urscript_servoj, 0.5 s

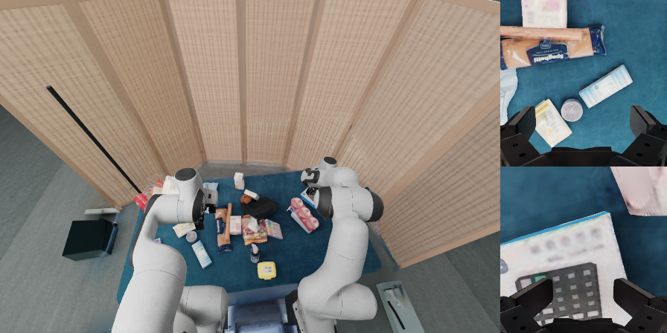R joints -10 38 -5 -107 5 144 -87, 616 -414 35, 1 0 -100, 40 -91 0, 60. L joints 0 -40 0 -153 0 112 45, 328 248 316, -3 0 -100, -100 0 3, 85. Camera -69 52 1166, 63 -3 -77, -4 -100 0
servoj([-0.1784, 0.6550, -0.0886, -1.8672, 0.0926, 2.5217, -1.5220]) # right
rq_move(75) # right
servoj([0.0022, -0.6932, -0.0075, -2.6682, -0.0053, 1.9498, 0.7837]) # left
rq_move(0) # left

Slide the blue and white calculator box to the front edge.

servoj([-0.1919, 0.5755, -0.1612, -2.0361, 0.1606, 2.5963, -1.3493]) # right
